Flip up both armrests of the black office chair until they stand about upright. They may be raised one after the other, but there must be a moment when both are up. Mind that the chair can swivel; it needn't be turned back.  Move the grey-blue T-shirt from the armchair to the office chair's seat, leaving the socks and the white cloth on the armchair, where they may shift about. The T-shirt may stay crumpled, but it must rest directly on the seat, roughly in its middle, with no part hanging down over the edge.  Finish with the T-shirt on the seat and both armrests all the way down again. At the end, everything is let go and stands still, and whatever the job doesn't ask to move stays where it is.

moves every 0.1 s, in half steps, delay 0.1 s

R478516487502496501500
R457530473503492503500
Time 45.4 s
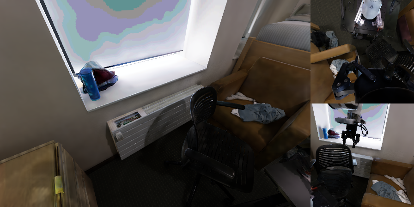C540 R704570381508596474404500472088e724470286

R437544459505488505500
R445538466505490505500
R442536462507490504500
R439536459510492506500
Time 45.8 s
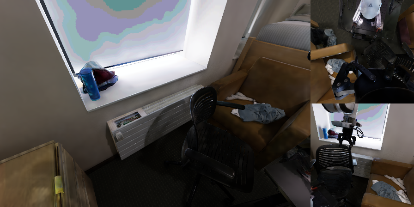C540 R697576377509596474406500465088e724470286

R432540454512490507500
R446532461510494506500
R445532459510494506500
R441534458510494506500
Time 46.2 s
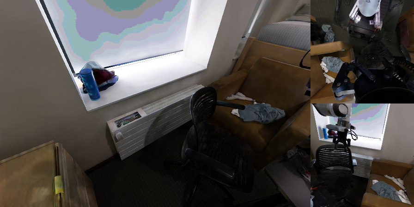C540 R688582371509597477409499459088e724470284

R432540454510492508500
R446532463510494506500
R446534461510494506500
R443534460510494506500
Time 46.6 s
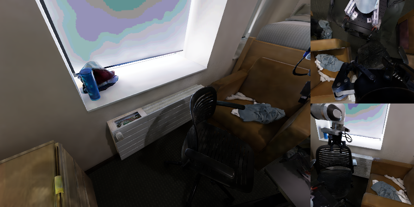C540 R680589366508598480411498454088e723471283

R434540456510492506500
R446530463508494506500
R444534464508494506500
R440538465508494506500
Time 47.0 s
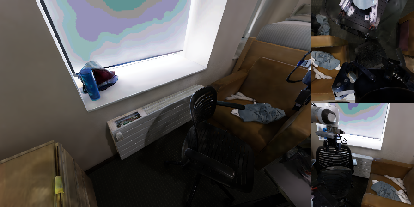C540 R672594360508598483414498448088e723471282

R433546458508492506500
R445538466507494504500
R442542464505494505500
R437544466506494507500
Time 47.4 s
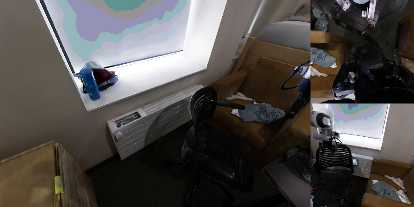C540 R664600354507599486418498443088e721471283

R429548461506492507500
R441540468505494505500
R440542465505494505500
R436544464506492507500
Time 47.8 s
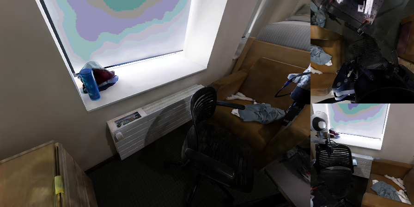C540 R655605349506599489421498439088e719470286

R429550459506492507500
R443540466503494505500
R440542465503494505500
R437544466503494505500
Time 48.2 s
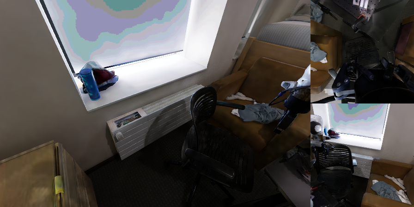C540 R647612343504600492425498434088e714471290

R425548462506492507500
R439540469503494505500
R435542470505492503500
R432542471505490503500
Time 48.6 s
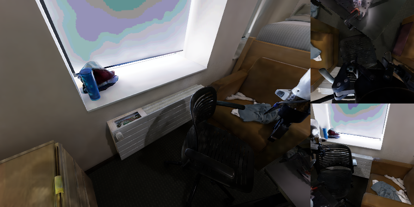C540 R639618337502600494428497431088e709472294

R420548467505488505500
R432540473503492505500
R429542469503492505500
R427544468503490505500
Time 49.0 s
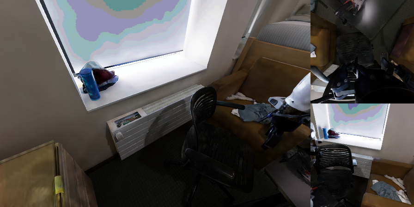C540 R631624332501600496433498426088e703474301

R418550464505490505500
R431540469503492505500
R429544469503492505500
R428546472503492505500
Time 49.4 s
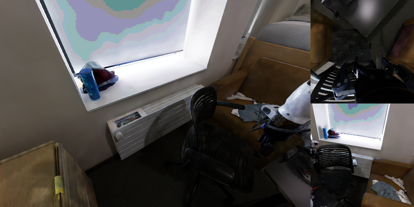C540 R622629326500600499437499422088e696477307

R421552469505490505500
R434544474503492505500
R432548473503492505500
R430552473505490505500
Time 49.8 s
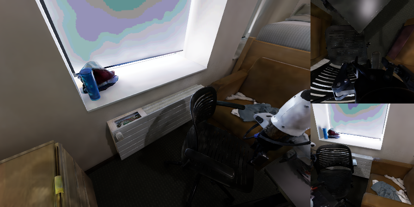C540 R614635320498600500442499418088e688482311

R426556472506488507500
R435548476505490505500
R447552484503494505500
R457550493
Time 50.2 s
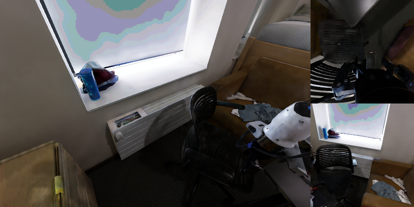C540 R606642315496600502447500415088e679487312

R465548500
R469544501
R473536500
R475530500
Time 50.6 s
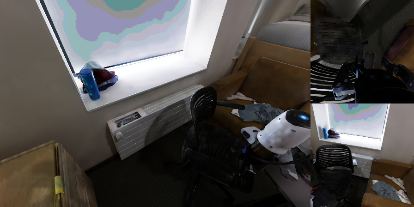C540 R603648314496600502448500414088e673492312

R476524502
R478522501503500503500
R478520501
R480520501
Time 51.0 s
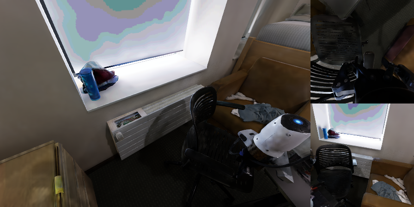C540 R602652313496600502449500414088e670494313

R482516502
R482512504
R485506506
R485504508
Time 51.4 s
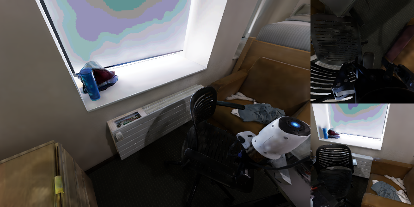C540 R601654312496600502449500414088e669496312

R487502507
R489502507
R491502504
R494502501
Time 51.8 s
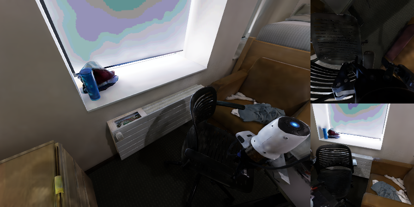C540 R600654313495600503449500414088e668496312

R496502501
hold
hold
hold
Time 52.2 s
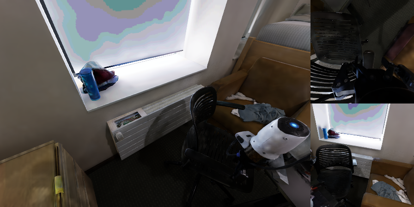C540 R599654313494600503448500414088e667497312

hold
R498524500
R494548501
R492562502
R492566500
R492554500
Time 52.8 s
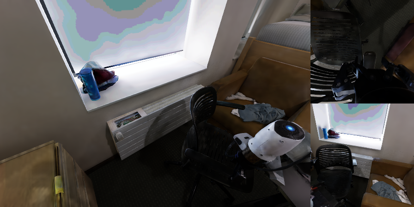C540 R599659314494600504448500414088e665500312

R492538502
R492520502500502500460
R494508501500502500460
R496502501500500500460
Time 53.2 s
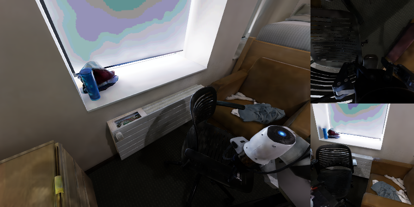C540 R598665314495600503448500415076e661505312

R498498500500500500460
R498498500500500500460
R500500500500500500460
R500500502502500500460
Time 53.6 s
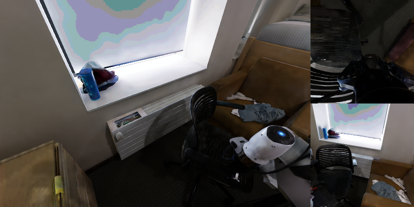C540 R598665313494600503448500415052e660505312

R500500502502500500460
R500500502500500500460
hold
hold
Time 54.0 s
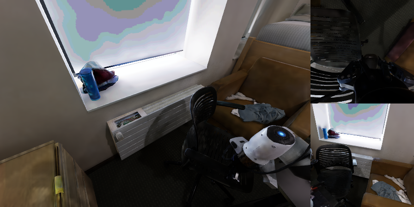C540 R598665314494600503448500415052e661505312

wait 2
R502472501503500503490
R504444499505500505490
R499400502507500511490
R493356506510500516490
R479324515513500520490
R480348513510500518490
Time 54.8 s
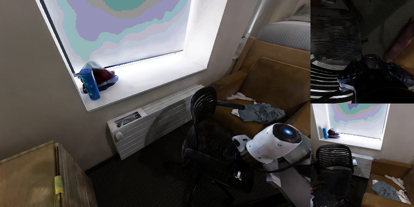C540 R597656314490599506448500415052e665499310

R474342518513500520490
R463344525513500520490
R452338532515500521490
R441342538516500523490
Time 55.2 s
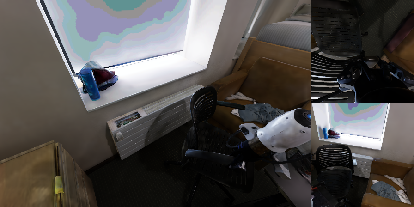C540 R591640318482598510448499415052e673490307

R434348542518498525490
R432366545517500521490
R428380545515502519490
R432394545510506516490
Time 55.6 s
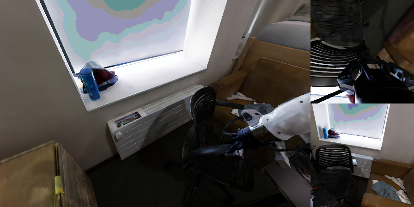C540 R581625324472594516450500413053e678486304

R434400544507506513490
R434408544504506509490
R433410546504504507490
R429416547495504495490
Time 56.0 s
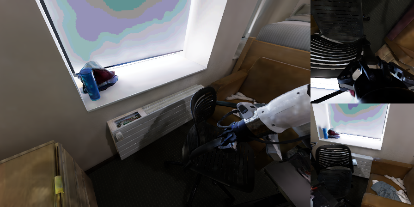C540 R573620329469593519450501414053e678486306

R427422550488504482490
R424428551479504472490
R422434551475502465490
R427442548475502463490
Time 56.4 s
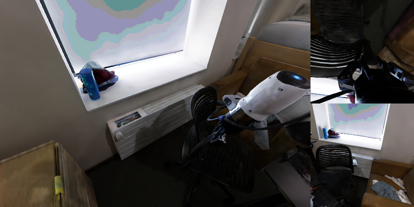C540 R566617334483598512448502415052e674491310

R434450542475500465490
R443456536477498471490
R458458524483498481490
R465464518484496483490
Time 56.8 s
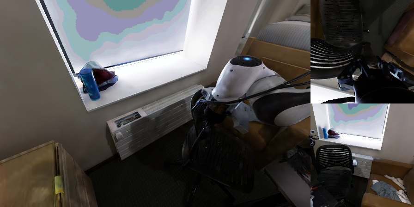C540 R560616338498600504446502416053e667498315

R473468515486496485490
R474470512484494485490
R476472510484494485490
R478476509484494483490
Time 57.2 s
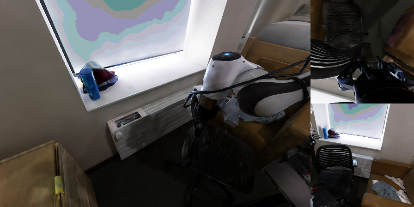C540 R556616340505600499446502416053e663505317

R478478509484494483490
R483478506487494487490
R486478503490494492490
R492478500493494496490
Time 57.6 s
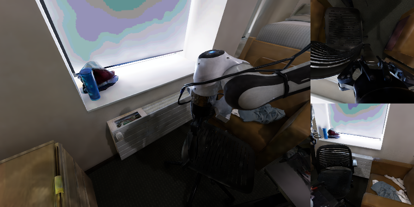C540 R554616342512599495445502416053e658513319

R495478497493492497536
R497478495494492499536
R497478495494492499536
R498484492494496499528
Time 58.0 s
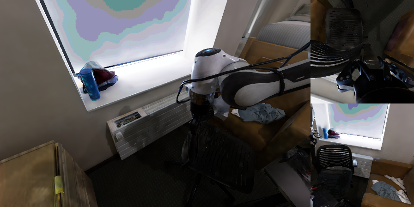C540 R553614343513599494447502415069e657514319

R501494487494498499519
R503504485494500499511
R501508485
R502508489
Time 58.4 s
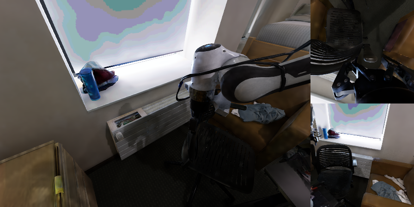C540 R553612343513599493448501414088e657515319

R501506494
hold
hold
hold
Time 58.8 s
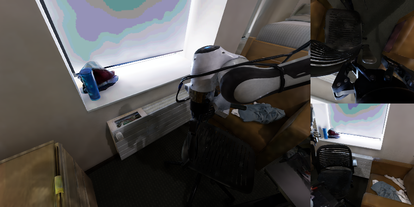C540 R553613341513599492448500415088e658514319

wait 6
R525490486
R549482472
R572472458
R570470465
R585468470
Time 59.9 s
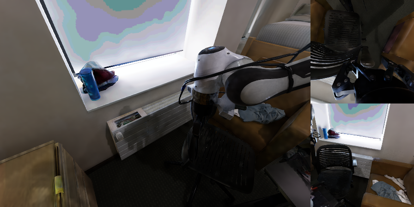C540 R557613338514599491449499414088e660510319

R597472477
R608476479
R610486505505502503500
R607496528505502505500
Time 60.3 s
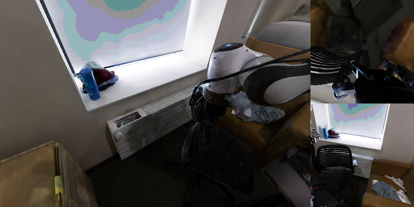C540 R567609335514599491448499414088e667500317

R604506548506502507500
R579506541503500505500
R574508546503498505500
R571508549503498505500
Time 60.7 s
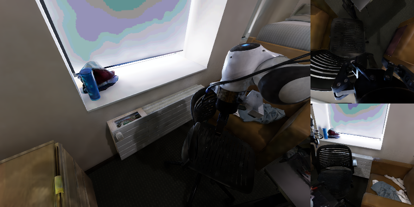C540 R579611341513599492447500415088e675492317

R575512557504498507500
R562506547504498507500
R565506551504496507500
R566506552504496507500
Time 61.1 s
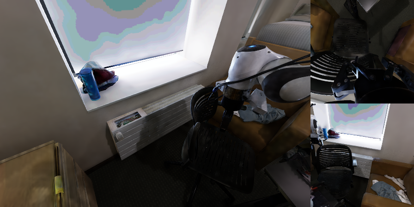C540 R588614348511599493446500416088e680489318

R573508559506496507500
R560504548503496505500
R563506549503498505500
R563506551503498505500
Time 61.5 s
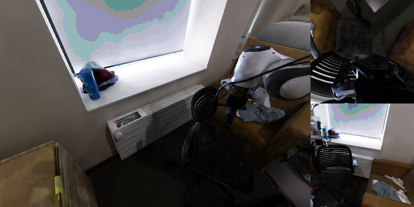C540 R598616357509599494446500416088e684487320

R569510560506496507500
R556506548504496507500
R561506549504496507500
R561506551504496507500
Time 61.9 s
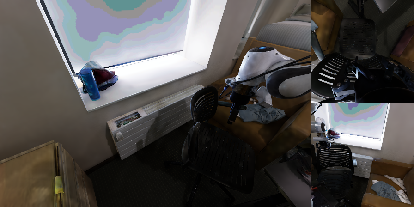C540 R605619364508600495446500416088e687486321

R569506558506496507500
R556504547505496505500
R558504548505496505500
R559506552505496505500
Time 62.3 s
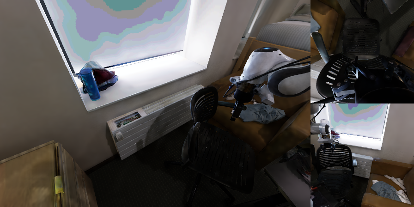C540 R613621372506600496446500416088e690485323

R567508560506496507500
R556504548503496505500
R559506550503496505500
R559506552504496507500
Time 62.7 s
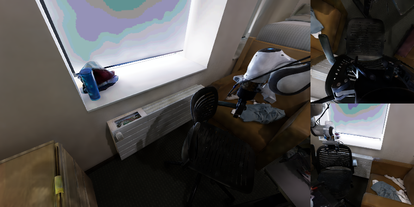C540 R622624380505600497446500416088e692485325

R565508559506496507500
R552506547505496505500
R555508549505496505500
R555510553503496505500
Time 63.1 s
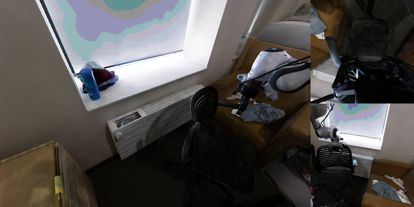C540 R630626388503600498445500416088e695485327

R562514562504496507500
R551512550503496505500
R552516554503496505500
R552520556505496505500
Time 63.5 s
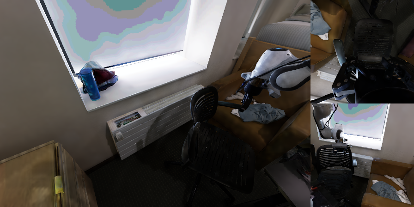C540 R639627396501600499445500416088e698486329

R558524563506496507500
R547520553503496505500
R550522554503496505500
R550522558503496505500
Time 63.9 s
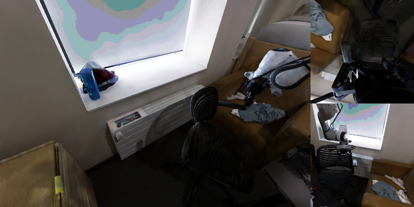C540 R648630403500600500445500416088e700487332

R555522569506496507500
R543518560503496505500
R544522564503496505500
R545526568506496507500
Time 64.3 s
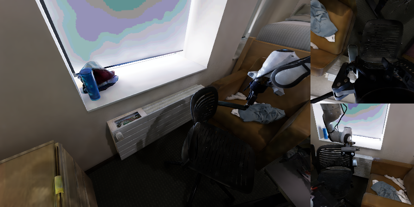C540 R656632410498600501445500417088e703488336

R545530572506496507500
R539528563505496505500
R529536553503496503500
R516538543503496503500
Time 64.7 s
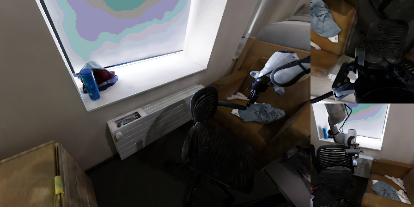C540 R665636418496600502445500417088e706491341

R509540539503496503500
R508538535505496503500
R508534533505496503500
R507528529505496503500
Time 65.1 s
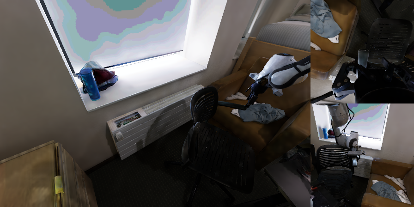C540 R667641420495600502445499417088e706494344

R506524527
R506520527
R506520527
R506520527
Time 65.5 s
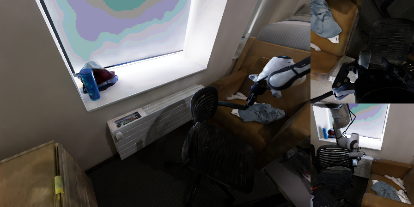C540 R668643422495600502444499417088e706496346

R503516524
R501512522
R499508521
R498504519
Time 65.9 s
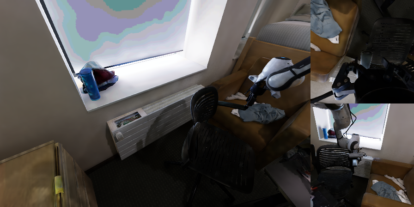C540 R668645422495600502444499417088e706497347

R498504519
R500504516
R499504515
R500504510
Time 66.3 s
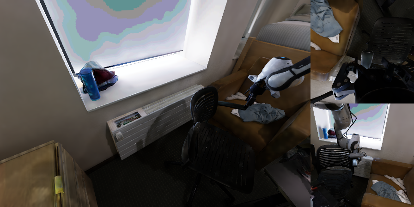C540 R668645424495600503445500416088e706498348

R499504506
hold
hold
hold
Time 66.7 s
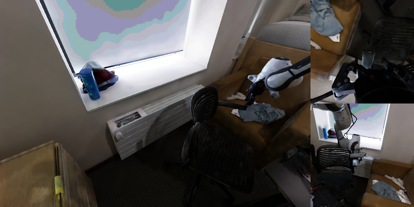C540 R668646425494600504446500416088e706499349

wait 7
R501520498
R504544499
R504556499
R502564500500498500500
R501552504
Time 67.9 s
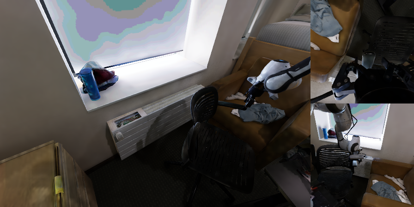C540 R669650424494600504446500416088e706501350

R499538506
R498522509500498498460
R500510508500498498460
R500504508501498498460
